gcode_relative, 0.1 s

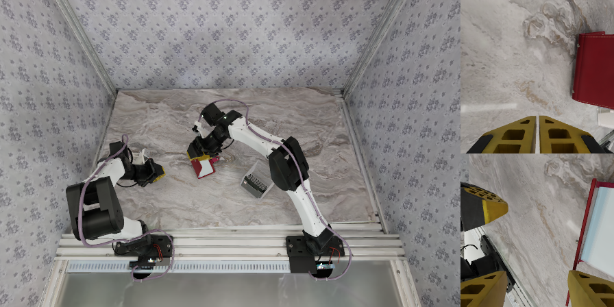R 300 130 110, -27 66 -70, 35 -61 -71, 45. L 259 262 57, 30 -60 -74, 30 -68 67, 0. Camera -167 -1 955, 50 0 -87, 0 -100 0

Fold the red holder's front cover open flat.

T1 G91 G1 X-2.1 Y10.1 Z-0.7 A-0.3 B0.2 C-0.1 S44.7
T2 G91 G1 X0.0 Y0.0 Z0.0 A0.1 B-0.1 C-0.2 S0.0
